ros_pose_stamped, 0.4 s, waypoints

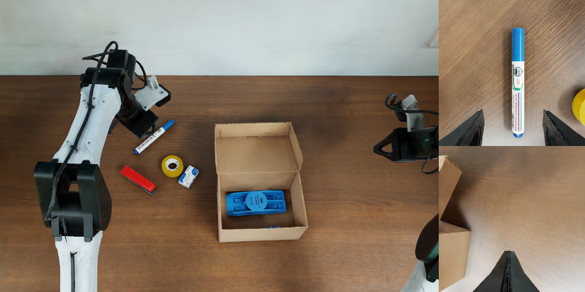R 431 -361 144, 32 48 -82, 20 -88 -43, 1. L 537 192 75, 20 -18 -96, -68 -73 -1, 48. Camera 35 17 868, 49 -2 -87, -1 -100 2
right_pose: {position: {x: 0.4314, y: -0.3611, z: 0.1441}, orientation: {x: -0.952, y: -0.060, z: -0.183, w: 0.239}}
right_gripper: {position: 0.0012}
left_pose: {position: {x: 0.5372, y: 0.1922, z: 0.0751}, orientation: {x: 0.922, y: -0.364, z: 0.128, w: 0.044}}
left_gripper: {position: 0.0480}

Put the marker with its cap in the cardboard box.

right_gripper: {position: 0.0014}
left_pose: {position: {x: 0.5414, y: 0.1834, z: 0.0194}, orientation: {x: 0.927, y: -0.354, z: 0.112, w: 0.049}}
left_gripper: {position: 0.0483}
